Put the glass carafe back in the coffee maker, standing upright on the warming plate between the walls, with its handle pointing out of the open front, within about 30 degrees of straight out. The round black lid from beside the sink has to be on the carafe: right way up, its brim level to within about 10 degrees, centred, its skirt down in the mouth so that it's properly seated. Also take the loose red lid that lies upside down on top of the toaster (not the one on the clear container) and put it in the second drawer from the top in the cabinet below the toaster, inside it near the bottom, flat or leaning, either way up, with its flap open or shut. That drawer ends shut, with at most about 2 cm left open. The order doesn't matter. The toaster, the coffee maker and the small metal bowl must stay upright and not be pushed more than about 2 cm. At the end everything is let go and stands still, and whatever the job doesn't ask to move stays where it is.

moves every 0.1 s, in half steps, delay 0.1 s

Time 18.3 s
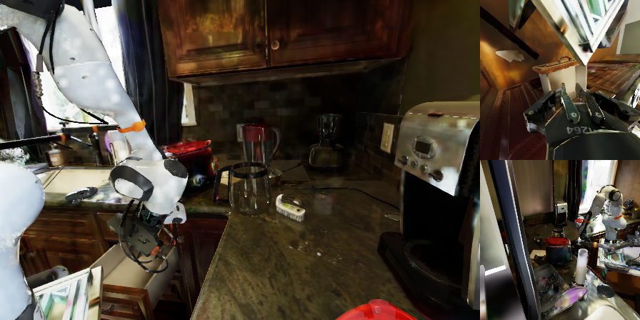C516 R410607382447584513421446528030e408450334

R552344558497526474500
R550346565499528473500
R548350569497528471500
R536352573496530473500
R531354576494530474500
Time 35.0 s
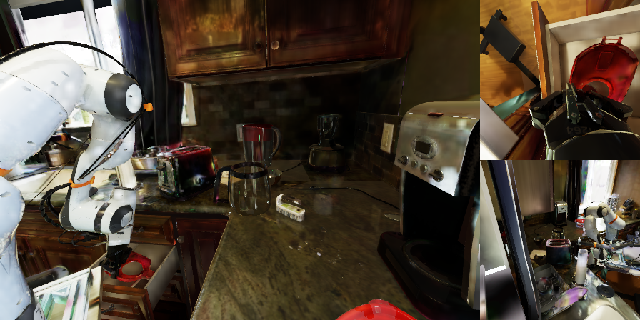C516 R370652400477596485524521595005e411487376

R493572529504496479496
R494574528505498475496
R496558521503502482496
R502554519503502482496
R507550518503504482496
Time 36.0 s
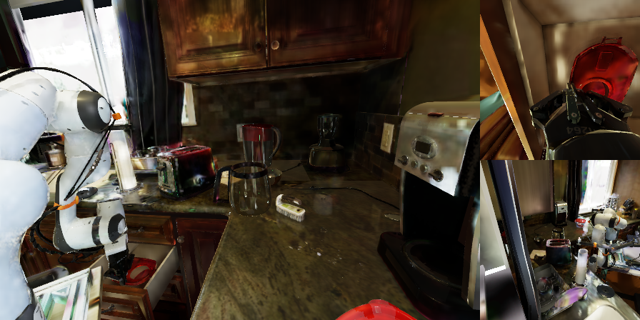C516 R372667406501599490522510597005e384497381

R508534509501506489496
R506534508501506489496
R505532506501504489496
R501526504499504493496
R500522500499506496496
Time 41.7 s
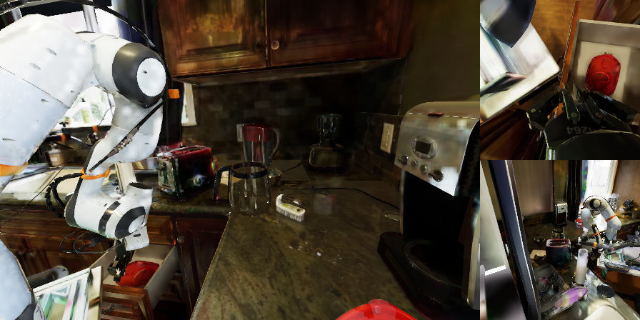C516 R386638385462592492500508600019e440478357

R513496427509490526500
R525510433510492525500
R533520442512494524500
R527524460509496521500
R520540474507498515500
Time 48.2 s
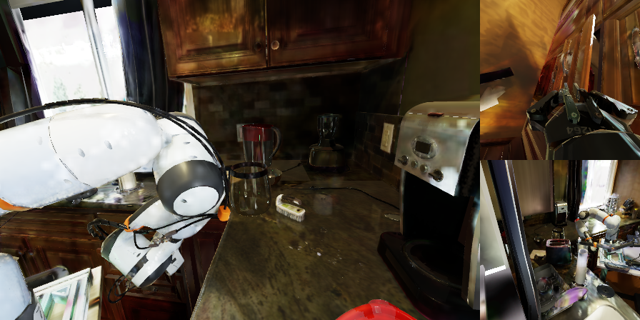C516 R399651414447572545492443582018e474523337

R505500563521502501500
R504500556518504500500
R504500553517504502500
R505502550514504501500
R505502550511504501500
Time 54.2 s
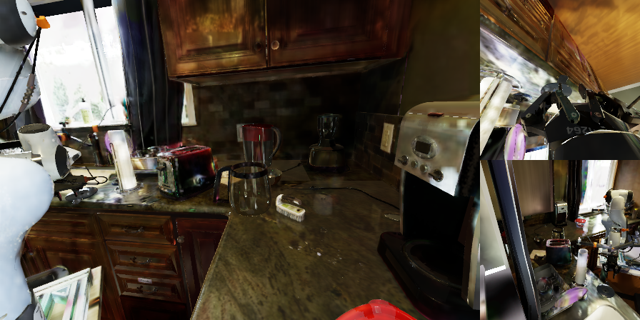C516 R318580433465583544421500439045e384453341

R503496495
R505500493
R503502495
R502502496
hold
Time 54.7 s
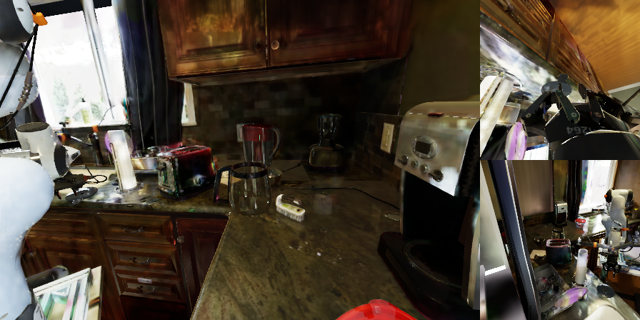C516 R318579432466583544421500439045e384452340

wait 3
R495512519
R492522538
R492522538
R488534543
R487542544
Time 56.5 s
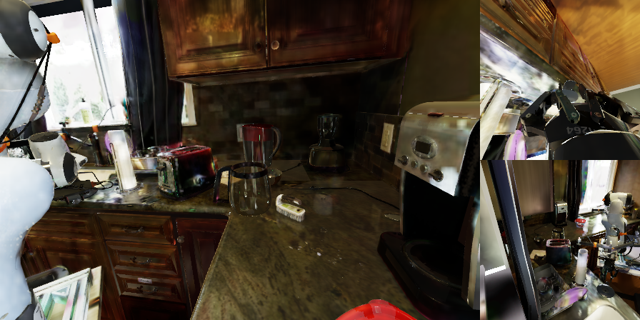C516 R319588438466583544421500439045e381458349

R487522519
R487516519
R488514517
R488512517
R490514513
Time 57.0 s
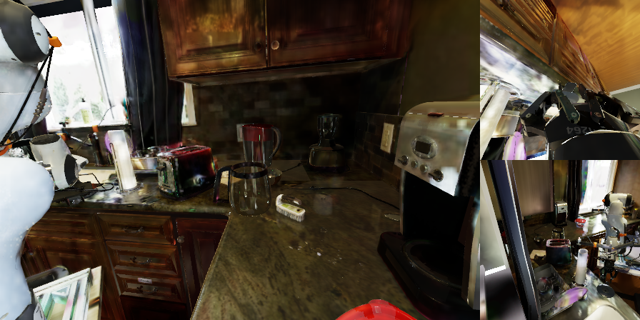C516 R319590439466583544421500439045e380459350

R493510511
R495506507
R498504501
R500504497
R503504495
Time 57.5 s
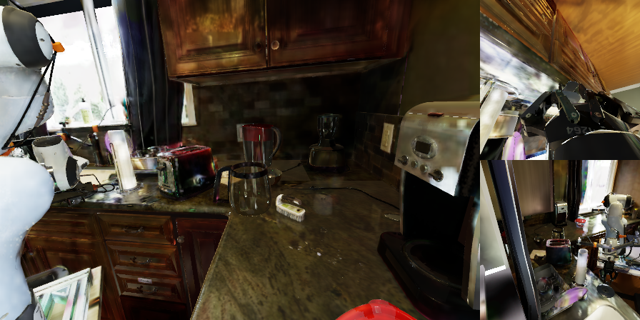C516 R317591441465582545421500439045e379461352

R502504493497500500460
R502504493497500500460
R502506493497500500460
R504504492496500498469
R504506489496500498474
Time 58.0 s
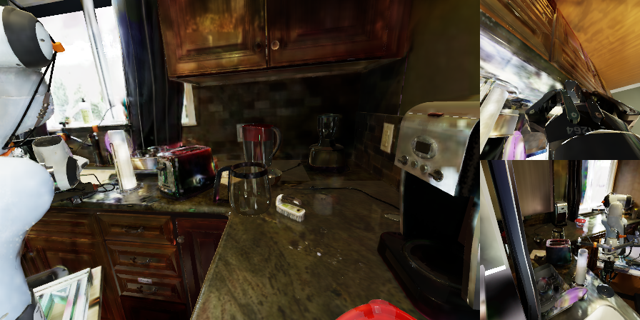C516 R317590441465582545421500439026e379461352

R504506489496500498475
R504506489496500498475
R504506489
R504506489
R504506489
R504506489
R504506489
R504506489
R504506489
R504506489
R504506489
R504506489
R504506489
R504506489
R505480491
R508456491499500498490
R520430486497504497490
R530406483497508497490
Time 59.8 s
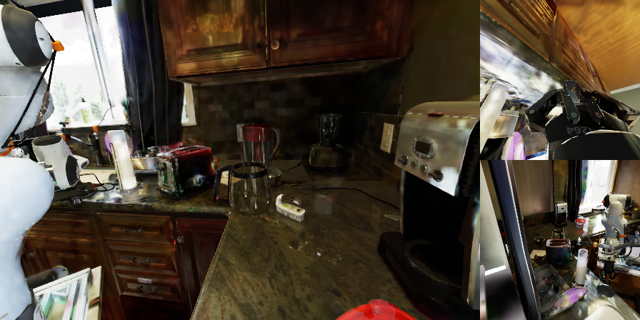C516 R317590441466583544421500439026e380460351

R549388471497512497490
R562378460495516497490
R574376442495520497490
R580376430497524497490
R592376420500530500490
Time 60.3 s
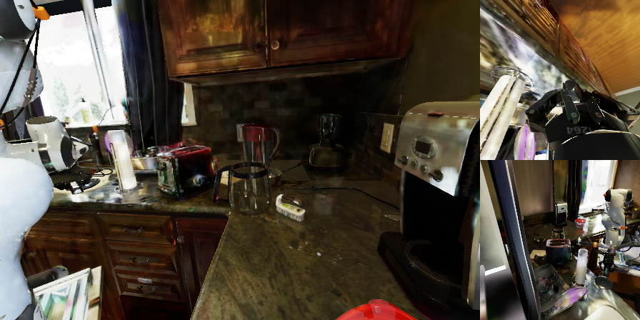C516 R325575438472586543417501444025e387451337

R606374411501536502490
R587404432501528502490
R599404435504532502490
R610404436504538505490
R620402436505542506490
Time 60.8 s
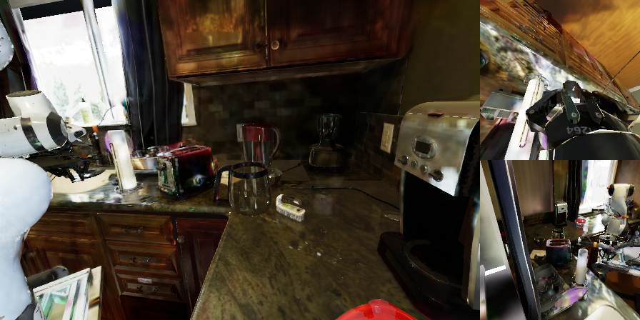C516 R340560427481587545409501459025e396444312

R625396432507544505490
R623394429507544505490
R618396427508542507490e552548303
R611408433508538507490e545554327
R603422442507534505490
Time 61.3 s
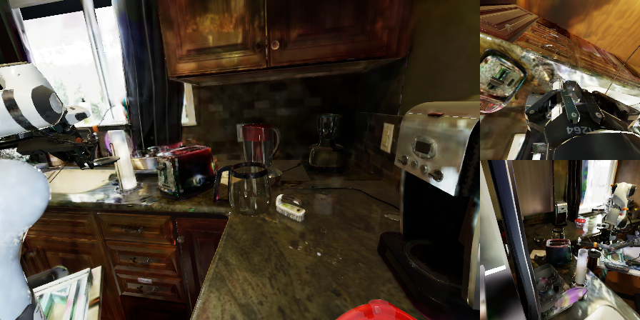C516 R361545417492587548402500482025e403446286

R592436451507530505490
R593446463505528503490
R597454473505528503490
R593460478504526502490
R598466487504526502490
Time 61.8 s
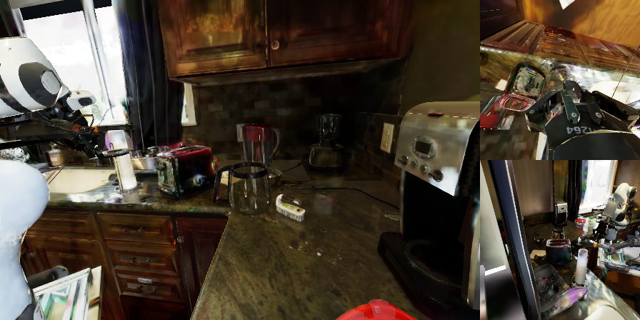C516 R378536410498588548400499499025e407453268

R600472493506526501490
R596476497506524501490
R596482504504522499490
R597486509503522500490
R595488513503520500490
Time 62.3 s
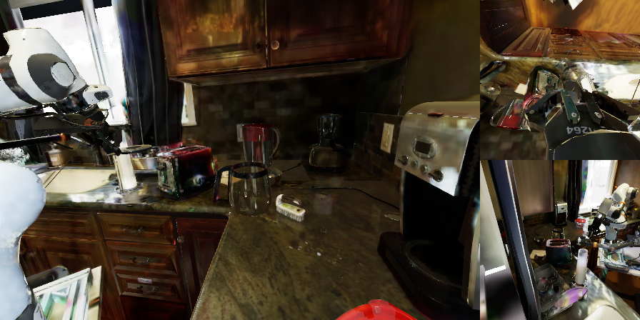C516 R395533409504588547401498513026e404455263

R598488519504520499490
R601488526503520497490
R599488530503518497490
R603486538504518499490
R604484542506518498490
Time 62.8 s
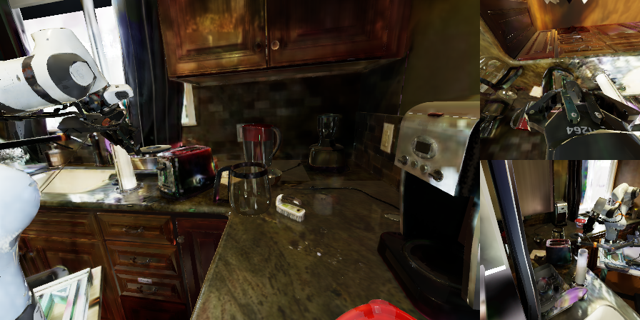C516 R412534410510589545404497527026e401454265

R602484543506518498490
R604484542505518496490
R605484541505518496490
R604484542506518495490
R607484540507518497490
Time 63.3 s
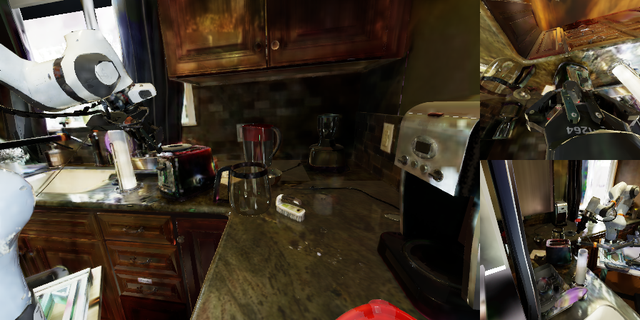C516 R429534413515589543408497538026e399450272

R608484538507520497490
R606484535506520495490
R607484534506520495490
R606484532506520495490
R602484533506520495490
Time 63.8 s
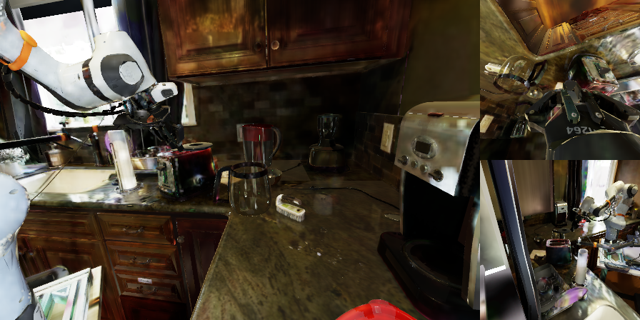C516 R446535416520589541413497549026e399447281

R578482529506516495490
R570482529507514497490
R560482526507514497490
R557482523507512497490
R553482521507512497490
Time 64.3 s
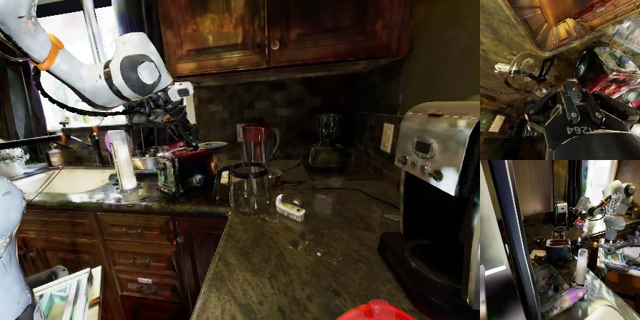C516 R458535418524589539417498556026e400445288

R546480522507510497490
R542480523507508497490
R538480521506508495490
R536482519506508495490
R536482519509508495490
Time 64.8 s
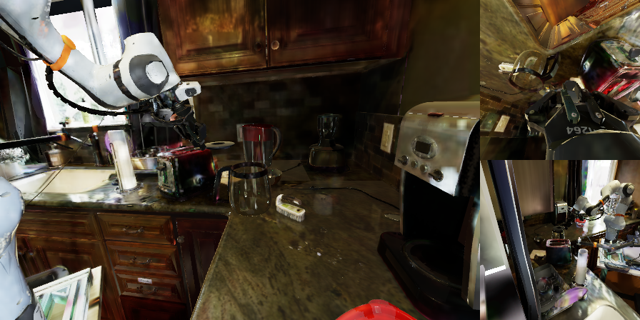C516 R464535419526589538419498559026e401444291

R535482518509508495490
R529480517507506497490
R524480517507506497490
R518480516507504497490
R515480516507504497490
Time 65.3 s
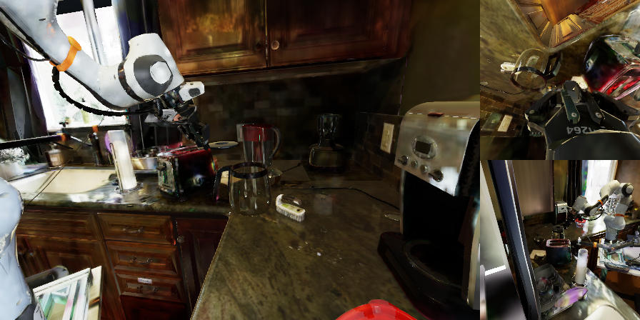C516 R467535419527589538421498561026e402444293

R514480514507504497490
R514480514507504497490
R513484513506502495490
R509490508
R505496503
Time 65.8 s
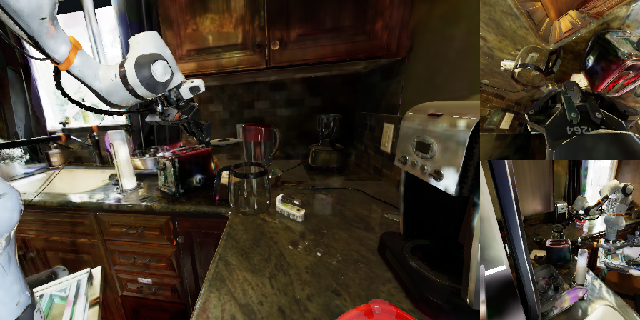C516 R468533421528587540421498562026e402444293

hold
hold
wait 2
R518514481498502501490
R535526461
R539530456498504501490
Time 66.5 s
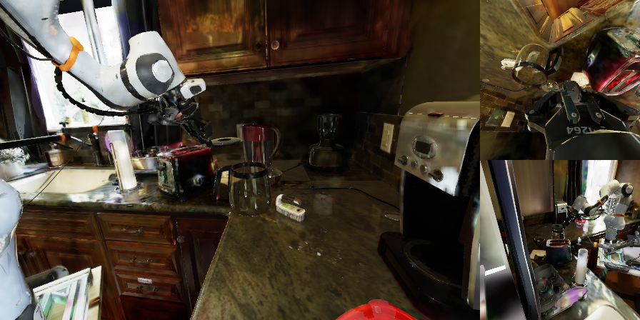C516 R470533420529587540422498562026e402444294

R547536447
R550538441500502500490
R541534449
R546534445499502498490
R544532446499502498490
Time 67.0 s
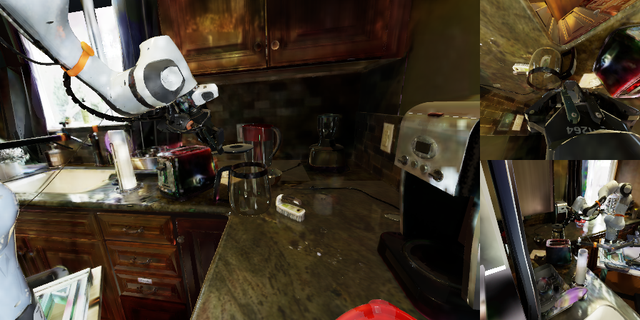C516 R481538412531587538425498567026e403444294

R539528453
R533528458500500500490
R526528466498500501490
R517530473
R509532480500498500490
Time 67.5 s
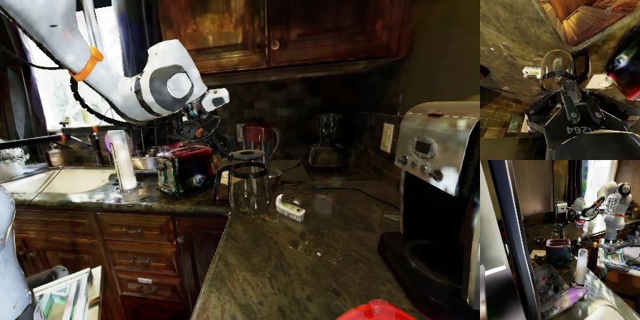C516 R489543404533587536428498570026e404444294

R503534487
R497534490
R494532492
R495528494
R495526494
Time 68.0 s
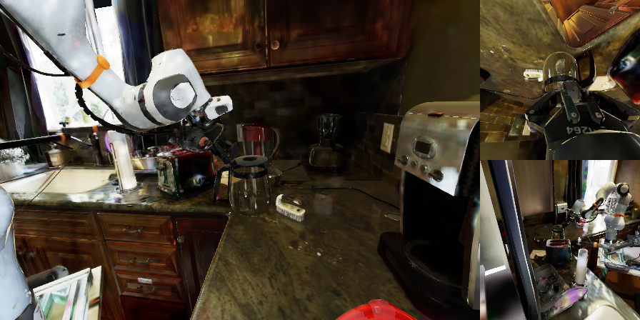C516 R491548403533587536429498570026e406444297

R497524493
R497524493
R495518491
R494514492
R494508492
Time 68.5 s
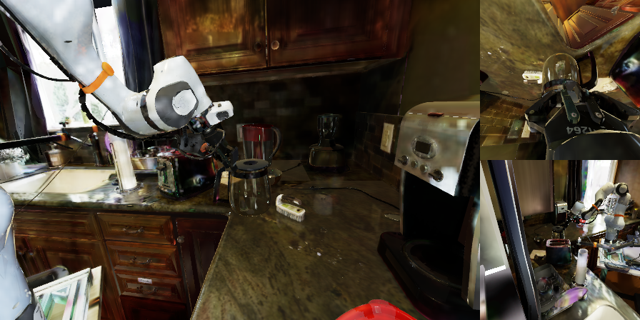C516 R491551403533587536429498570026e407444299

R494506489
R494506489
R494506489
R492506491
R494504492
R495500494
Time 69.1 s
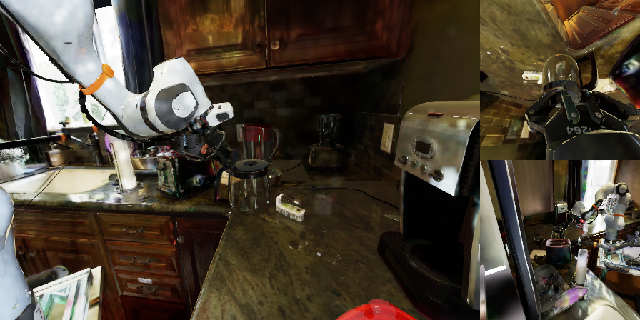C516 R491552403533587536428498569025e407444299

R497498497
R496496498
R496496498
R497496500
R498496501
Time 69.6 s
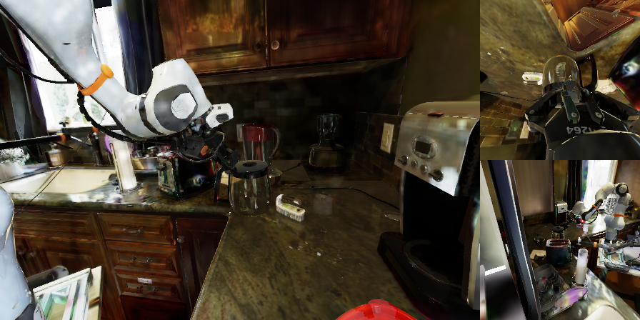C516 R490552402533587536428498569025e407444299

R498496501
hold
hold
hold
hold
R498502501501500502525
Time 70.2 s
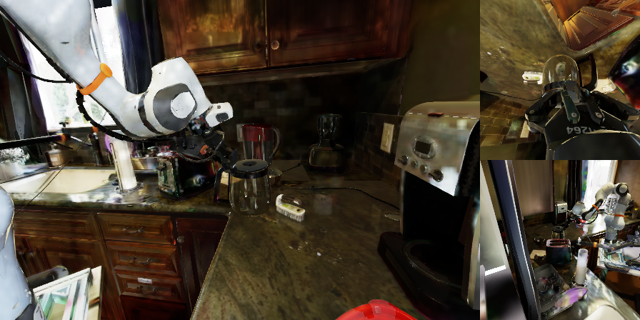C516 R490552402533587537428498569025e407444298

R498500501501500502525
R498500501501500502525
R498500501501500502517
R498502501500500500507
hold
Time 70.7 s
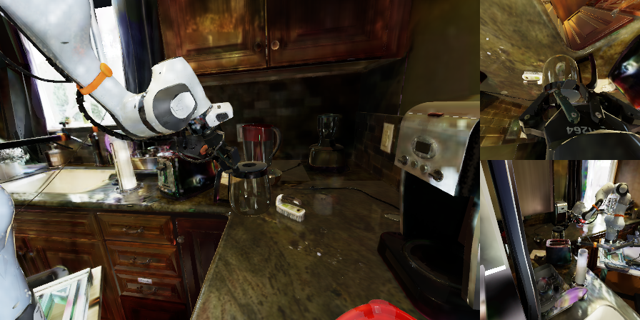C516 R490552402532587537427498569051e407444298

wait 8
R499480498499498498500
R496458495496496498500
R497444493491490495500
R500436490484484493500
R497442500467468488500
R495454509453454484500
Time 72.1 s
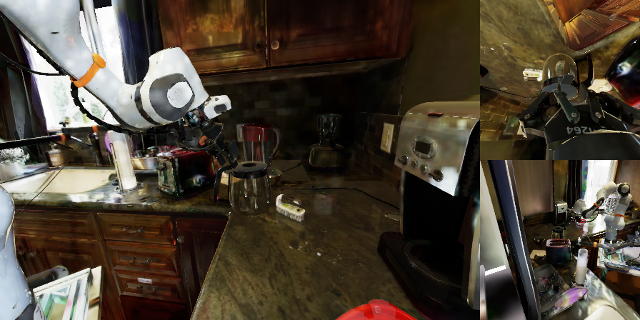C516 R489546402532588535424502564050e405444295

R491470520445444483500
R491482528441438481500
R497492528441438481500
R503498529440438480500
R507502528440438480500
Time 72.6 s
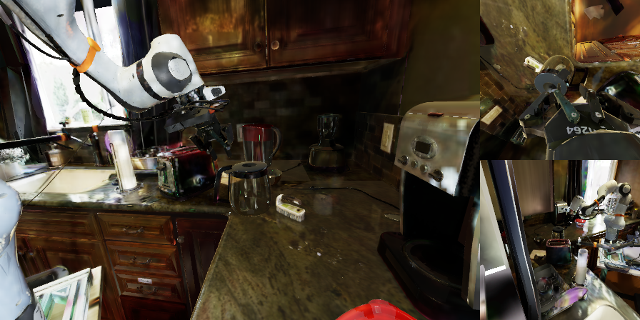C516 R484541404531593518407525528050e405444296

R507502528440438480500
R507502528440438480500
R506502526440438480500
R506504526440436480500
R506504526440436480500
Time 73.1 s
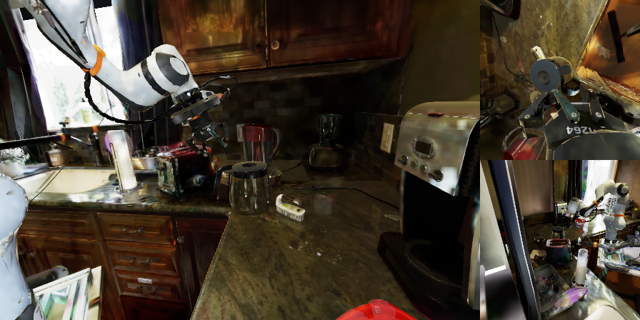C516 R481542407538592500410537478050e407444305

R506504526441436478500
R506504526440436477500
R506502526440436477500
R504502527440436477500
R505498532441436475500
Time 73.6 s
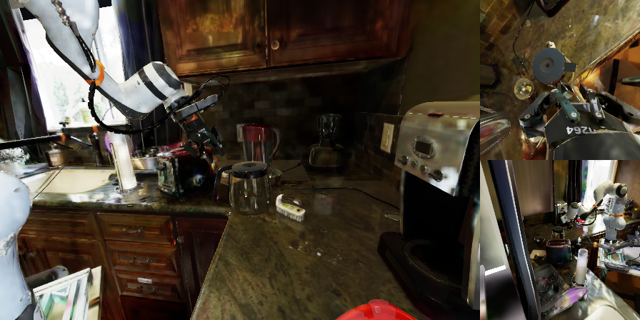C516 R478544410552584487435530430050e407444314

R505496535443434477500
R505494535443434477500
R503492536441436475500
R506492526459456482500
R507494518476476486500
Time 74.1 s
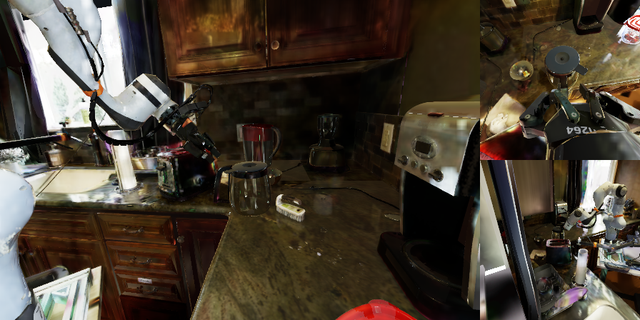C516 R477544415569571486474507404050e406445319

R510494510488490492500
R512494506493496495500
R511494504496498495500
R511494504496500495500
R509494505
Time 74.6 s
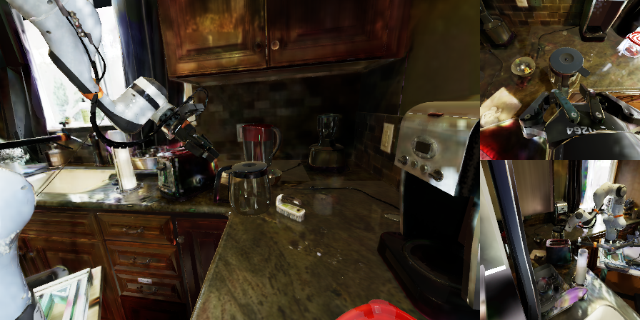C516 R477544416572568487482501402050e406445321

R507496505
R503498507
R502500506
R501500504
hold
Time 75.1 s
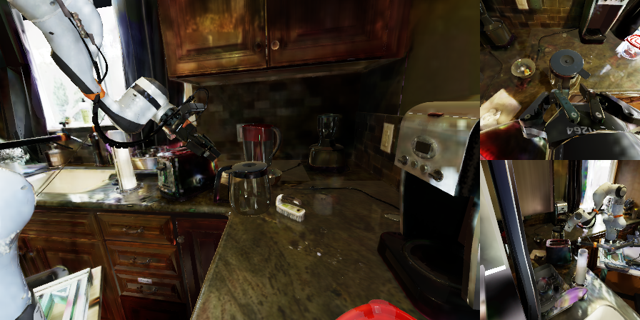C516 R478544417573567486481500402050e406445322

hold
hold
hold
hold
R506526501500504500490
R513550503498510501490
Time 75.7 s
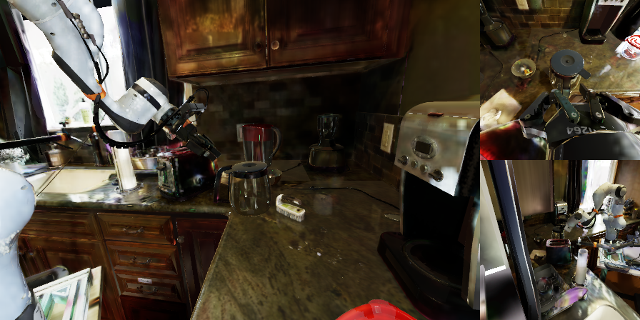C516 R478544417573567486481500402048e406445323

R521570504500512500493
R528580503501514502500
R525564505503512500500
R532550505506508501500
R537538504508504501500
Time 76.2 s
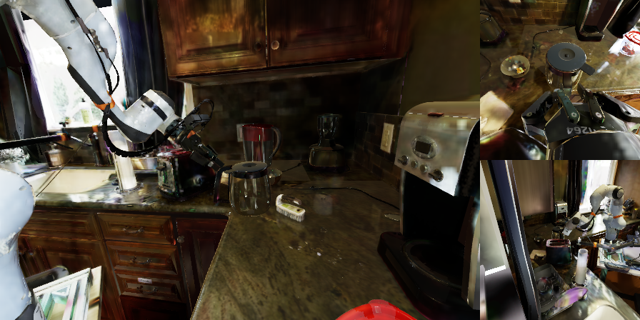C516 R481554416572566479476496403040e407447330

R537528501508502501500
R537520498508502501500
R531514500508502501500
R527510501508502501500
R521508504508500501500
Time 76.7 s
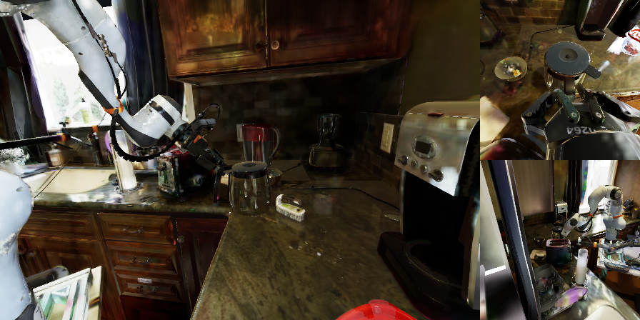C516 R486557415572566479475497403040e409449333

R521508504508500501500
R523510502508500501500
R524510501507500502500
R520510502507500502500
R515510503507500502500
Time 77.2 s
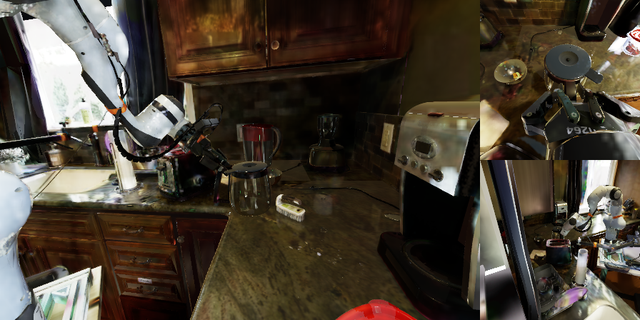C516 R489557414572566479474498403040e409449333

R511510504507500502500
R510510502506500501500
R510510502
R510508502
R508508501
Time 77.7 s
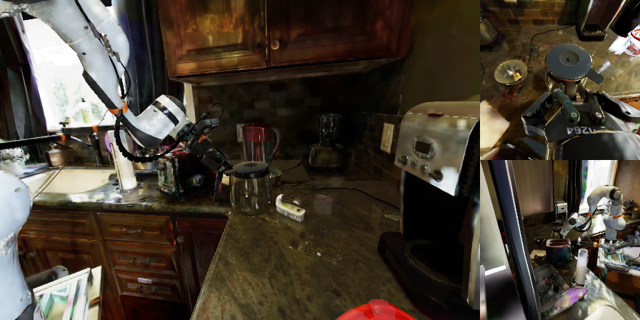C516 R490558415572566480475498403040e410449333

R506506501
hold
hold
hold
hold
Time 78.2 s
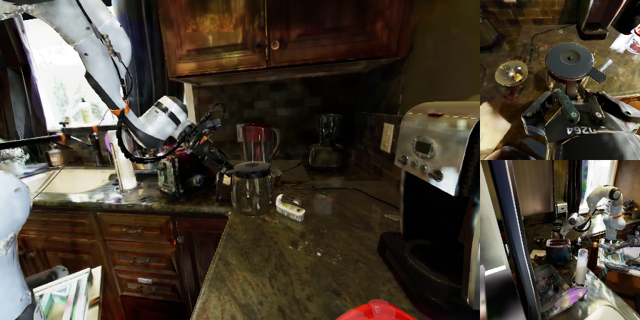C516 R491559415572567481474500403040e410449334

hold
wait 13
R497500500501500502460
R497498500501500502460
R499498498500500500464
R497498497500500500474
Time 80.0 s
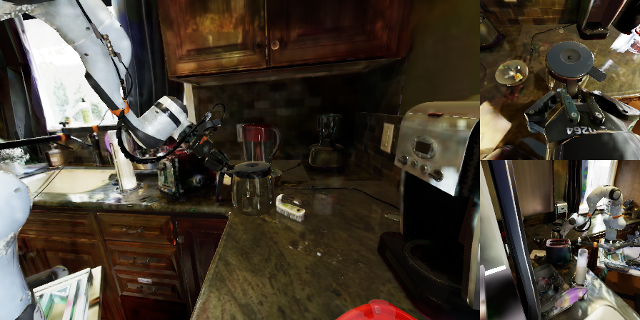C516 R491559415572567481474500403026e410449334

R497498497500500500475
R497498497500500500475
R497498497500500500475
R497498497
R497498497
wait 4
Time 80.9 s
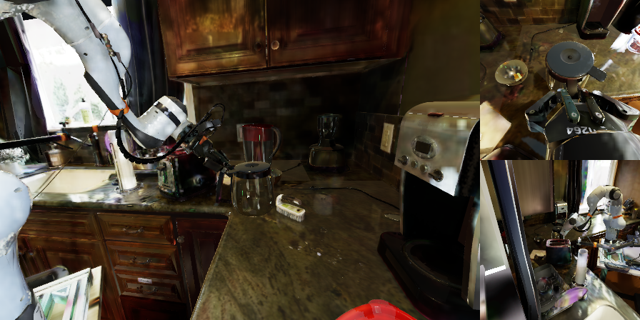C516 R491559415572567481474500403025e410449333

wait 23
R503476503
R503456503500500497490
R503434497
R502420493499500496490
R511418473
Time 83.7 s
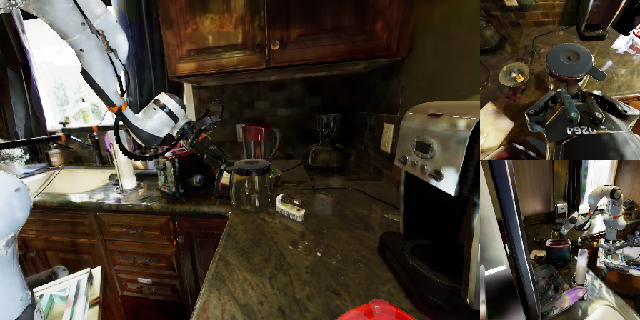C516 R490554415573566482474502403025e409448331

R517424455
R530438435
R538450417
R533468427
R538474423498500501490
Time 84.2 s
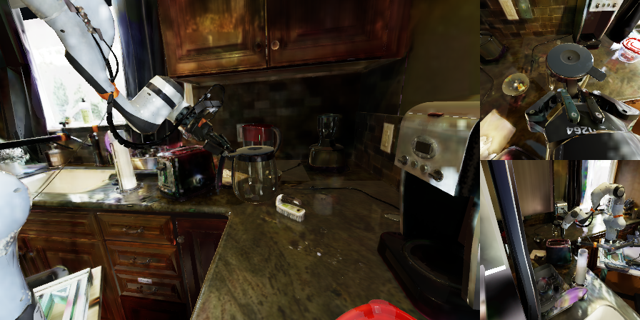C516 R494542408573565481473502404025e408445320

R541478423
R547482418
R550484413
R540490432
R540494432500496503490
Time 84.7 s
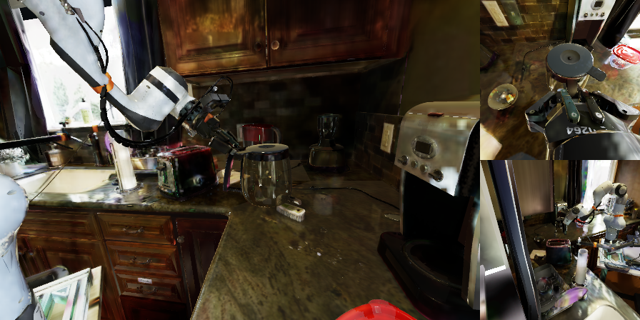C516 R502538393573564478470501404025e408444310

R543496432
R542496438
R548498432
R552498427
R546498437503496503490
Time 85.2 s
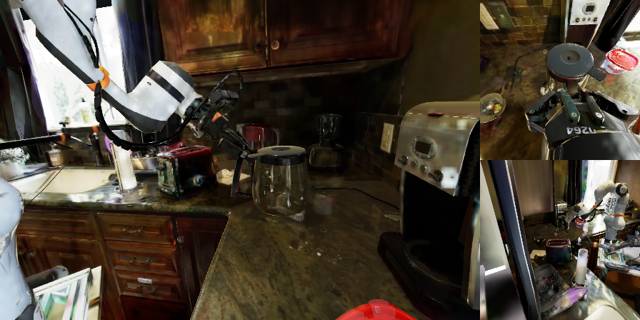C516 R510538380573564477469500405025e407444303

R547498434
R548496432
R543496445
R545498441502496499490
R548498435
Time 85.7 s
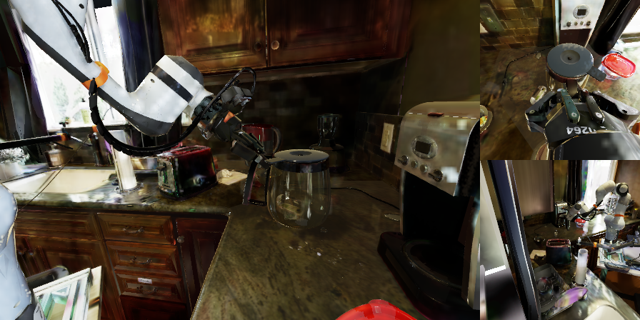C516 R519538367572565476468500405025e407444297

R541498446
R544502443
R549504442
R554510443501496502490e502500506
R556516445e507498515
